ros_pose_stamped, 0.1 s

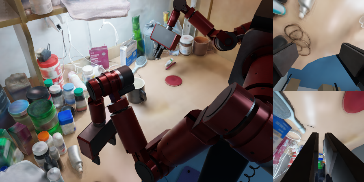R 501 -189 138, 18 44 -88, -95 31 -4, 9. L 377 435 141, 0 0 -100, 0 -100 0, 77. Camera 57 750 798, 39 -64 -66, -85 -52 0
right_pose: {position: {x: 0.5008, y: -0.1893, z: 0.1377}, orientation: {x: -0.574, y: 0.782, z: 0.126, w: 0.209}}
right_gripper: {position: 0.0091}
left_pose: {position: {x: 0.3766, y: 0.4345, z: 0.1411}, orientation: {x: 1.000, y: 0.002, z: 0.001, w: 0.002}}
left_gripper: {position: 0.0775}

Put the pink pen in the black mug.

right_pose: {position: {x: 0.4918, y: -0.2137, z: 0.1340}, orientation: {x: -0.609, y: 0.771, z: 0.098, w: 0.161}}
right_gripper: {position: 0.0301}
